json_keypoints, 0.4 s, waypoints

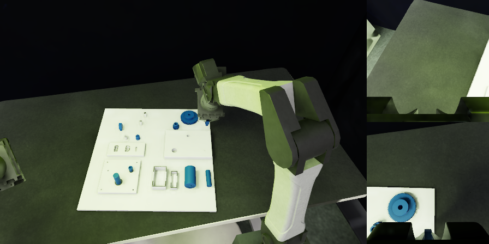R 421 -186 56, 56 -9 -82, -17 -99 0, 10. L 237 330 157, 62 21 -76, 32 -95 0, 31. Camera -115 1 703, 64 -13 -76, -19 -98 0
{"right": {"points": [353.7, -174.5, 154.8, 423.4, -171.0, 56.0, 418.4, -200.5, 55.9]}, "left": {"points": [162.7, 305.6, 248.4, 244.6, 306.4, 157.2, 228.6, 354.5, 157.3]}}

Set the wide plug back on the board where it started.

{"right": {"points": [357.0, -173.6, 142.4, 428.4, -171.9, 45.4, 425.5, -191.7, 45.0]}, "left": {"points": [162.2, 305.7, 249.1, 243.8, 307.0, 157.7, 228.0, 354.0, 157.8]}}
